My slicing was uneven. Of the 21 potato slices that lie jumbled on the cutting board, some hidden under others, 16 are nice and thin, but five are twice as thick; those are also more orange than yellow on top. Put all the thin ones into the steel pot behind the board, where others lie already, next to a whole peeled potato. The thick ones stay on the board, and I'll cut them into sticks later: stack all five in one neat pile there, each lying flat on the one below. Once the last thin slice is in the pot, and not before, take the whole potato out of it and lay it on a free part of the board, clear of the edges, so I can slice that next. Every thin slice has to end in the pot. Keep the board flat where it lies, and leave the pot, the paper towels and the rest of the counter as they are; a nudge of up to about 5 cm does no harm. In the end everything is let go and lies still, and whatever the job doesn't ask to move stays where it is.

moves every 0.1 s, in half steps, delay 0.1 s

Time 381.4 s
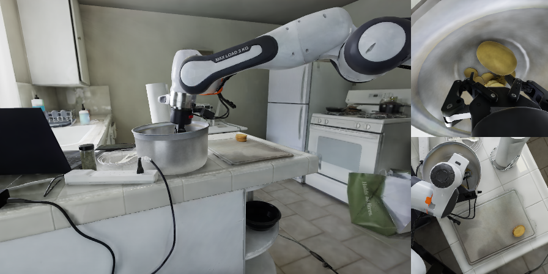C512 R477557429485599502519504402088e596483377

R506500501
R504500501
hold
hold
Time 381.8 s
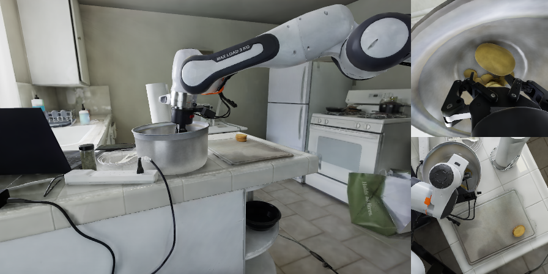C512 R478557428486599502519504402088e597482376

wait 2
R497500490496496501500
R497498478492492499500
R502500469486486498500
R508502460481482497500
R505500467482484499500
R508498473480484499500
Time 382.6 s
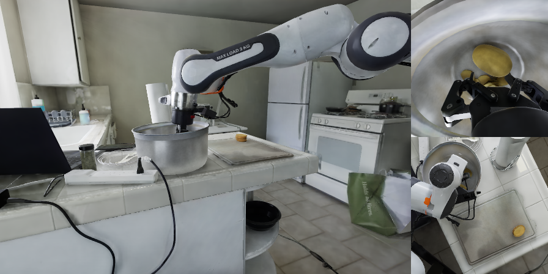C512 R480557426488599499522502402088e597481377

R509498476480484499500
R509498476478484501500
R507496481478484501500
R508494483478484503500
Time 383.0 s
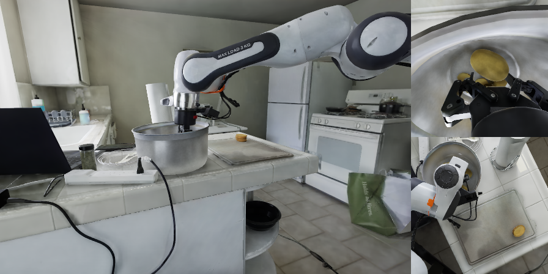C512 R483558425491599494527497404088e598481378

R502494484482486503500
R498494484484488504500
R493494483484490504500
R491492481486492504500
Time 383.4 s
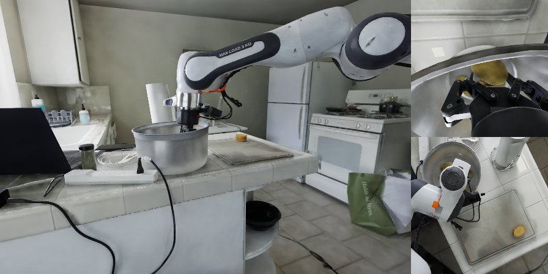C512 R485558426492599490531493405088e599481379

R489492483486492504500
R489492483486494504500
R487492482486494504500
R485494484488494504500
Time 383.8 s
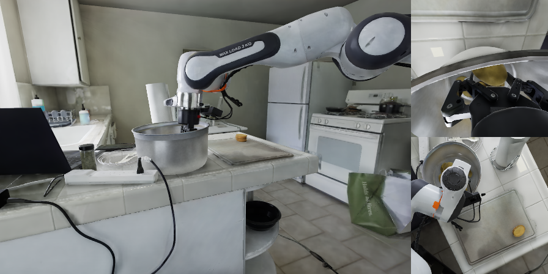C512 R486558426493599489531492405088e599481380

R485494484489494506500
R484494490491494505500
R486494498495496505500
R488494502
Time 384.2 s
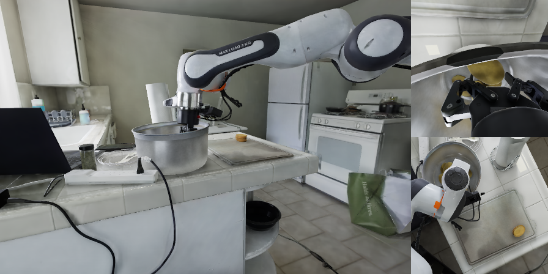C512 R485558423492598484534488407088e598482380

R490494503
R494496501
hold
hold
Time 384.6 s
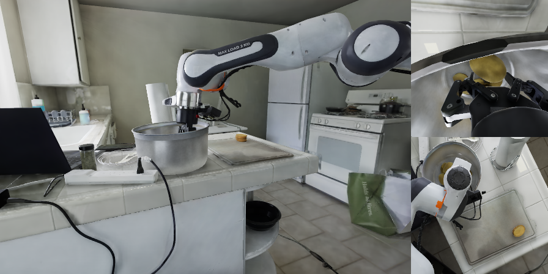C512 R484558424491598483534488407088e598485381

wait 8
R504500501
R504500501
R504500501
R504500501
R505498507
R508496513502500502500
R501494520509498503500
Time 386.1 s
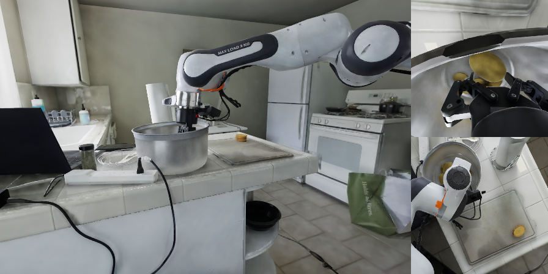C512 R484558424491598484534488407088e598485381

R496492525513494504500
R484488529521490505500
R476490530527488506500
R480492525525490504500
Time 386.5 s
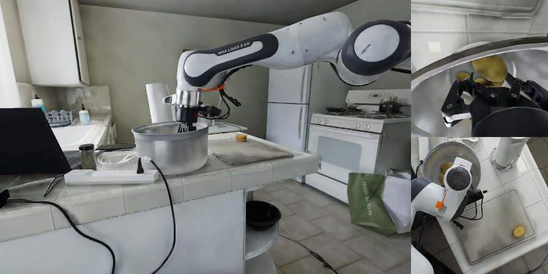C512 R483557426490599487537492407088e598484380

R477494524525490504500
R481496525525490504500
R482496527525490504500
R485498524521492503500
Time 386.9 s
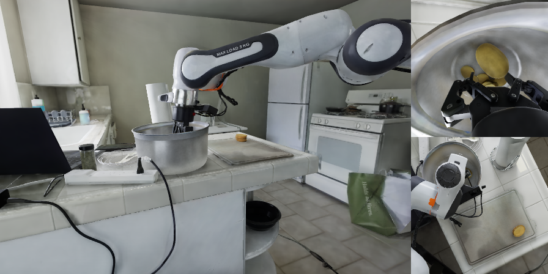C512 R479555428488599496541502409088e596484378

R487498522520492501500
R487496522520492501500
R487496520518492501500
R489498518514494502500
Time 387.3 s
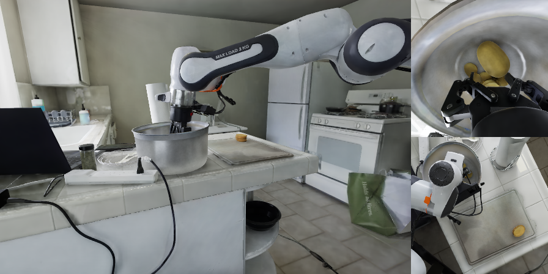C512 R477555429487599503544508410088e596484377

R488498516512494502500
R490498516510496502500
R492498515510496502500
R494500515509498503500
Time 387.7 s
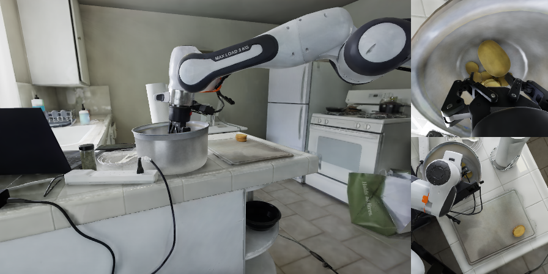C512 R476555429487599505545511411088e595484376

R494500515509498503500
R496500513508498501500
R498502512508498501500
R499502510506498501500
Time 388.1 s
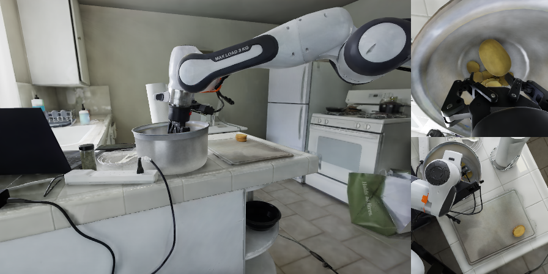C512 R476554430486599507546513412088e595484376

R501502508
R503502506
R505500503
R504498501
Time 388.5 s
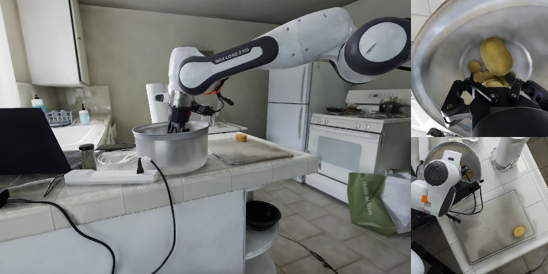C512 R475555431485598509546515413088e595484376

R504498501
hold
hold
hold
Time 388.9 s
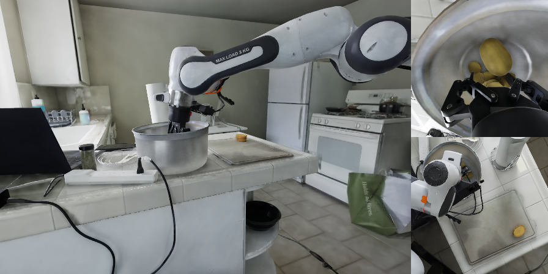C512 R476555431486599509546515413088e596483376

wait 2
R503500495500500500500
R506500489502498498500
R510502484
R510500484
R512500486503496495500
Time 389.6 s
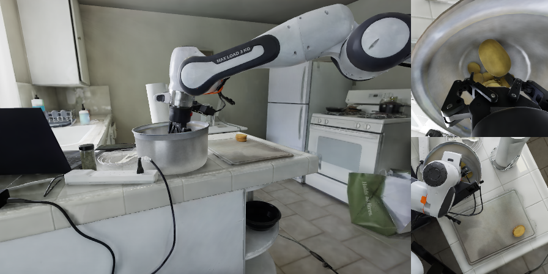C512 R477555431486599510547515413088e596482376

R514498488505492491500
R514498488507490491500
R517500489508488487500
R519500491510488484500
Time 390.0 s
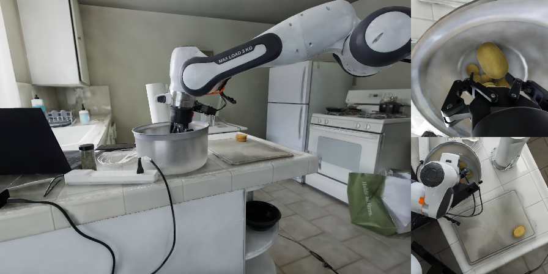C512 R479555431489599512550516415088e597480375

R521500495511486482500
R515498494508490487500
R514498496508490487500
R514496500510488484500
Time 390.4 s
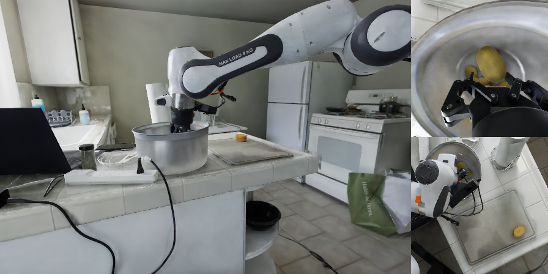C512 R482556431494598517556517419088e597479374

R514496502511488482500
R510496502511488482500
R507496505511486482500
R501494504510488486500
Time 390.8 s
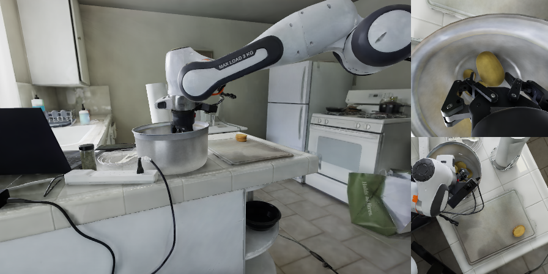C512 R485556432501598522563516424088e596479373

R495498505508490489500
R490500501507494493500
R486500500503498495500
R485502496
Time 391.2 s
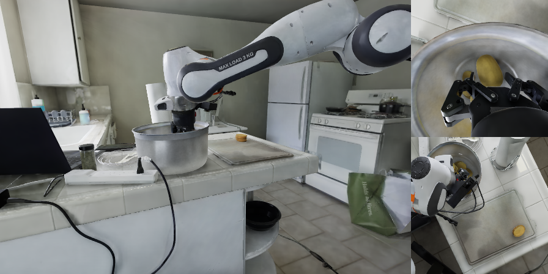C512 R487556433504597525567516428088e596479372

R483500496
R483502496
R483502496
R482498499
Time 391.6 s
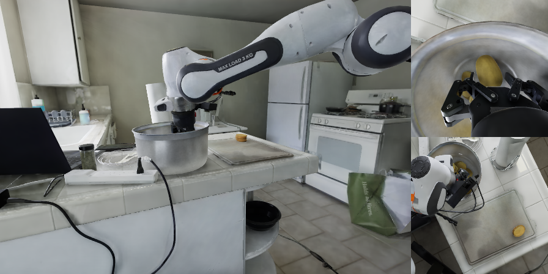C512 R487557433506597525567515428088e595480372

R478488503
R481476507503500506500
R487470508503500506500
R493474505
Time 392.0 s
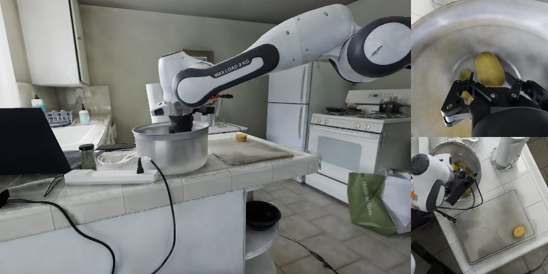C512 R485558433506596526568515428088e593484371

R500484502
R504494499
R506500497
R506500497
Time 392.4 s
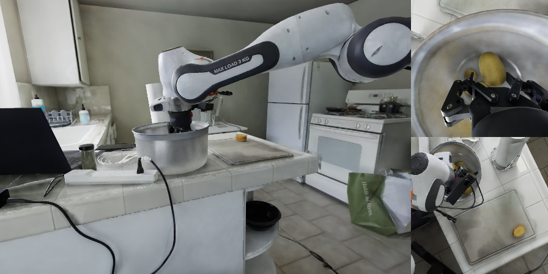C512 R484556433505596527567516428088e593484371

R506500497
R506500497
R506500497
R506500497
R506500497
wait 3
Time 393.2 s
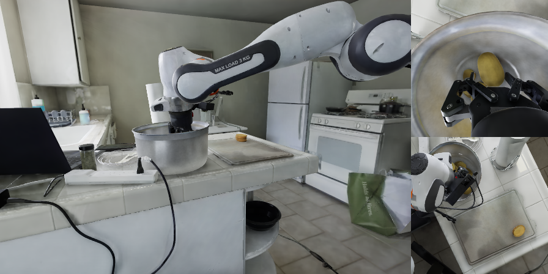C512 R485556433506596526568516428088e593483371

R496502503
R494502503
R494502503
R494502503
R496502503
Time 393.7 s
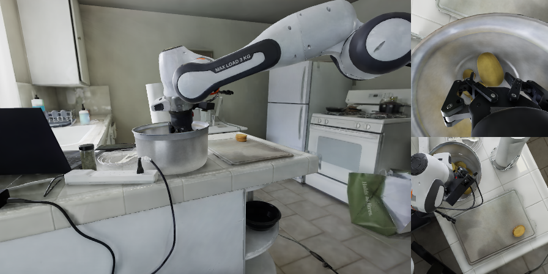C512 R485556433506596527568516428088e594482371

R496504503
R498504500
R498504500
R498502500
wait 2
R498502502500500500486
R499500504500500500486
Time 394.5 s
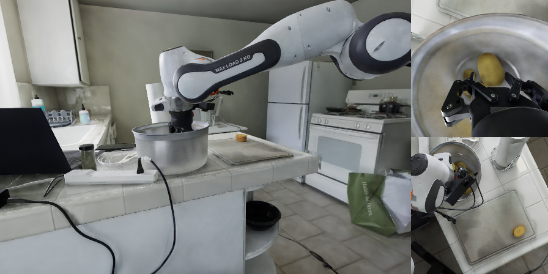C512 R485556433505596527568516428087e594482371

R501500506500500500477
R501500506500500500490
R501498506500500500466
R499498504500500500471
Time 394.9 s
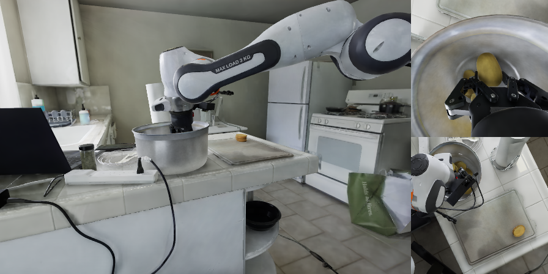C512 R485556433505596527568516428068e594482371

R499498504500500500471
R499498504500500500471
R499498504
R499498504
R499498504
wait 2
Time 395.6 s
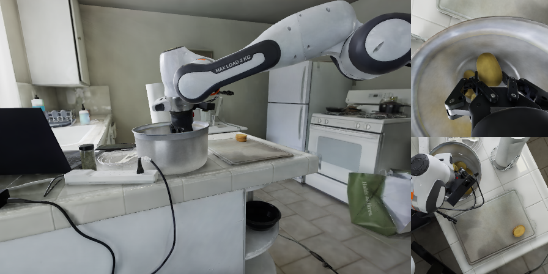C512 R486556434505596527567516428068e594482371

R497490494
R496480488
R497462482
R498446476
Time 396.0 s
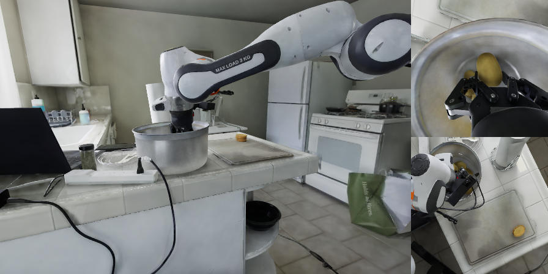C512 R485555434505596527567517428068e594482371

R500442472
R503440469
R504450471
R506458475
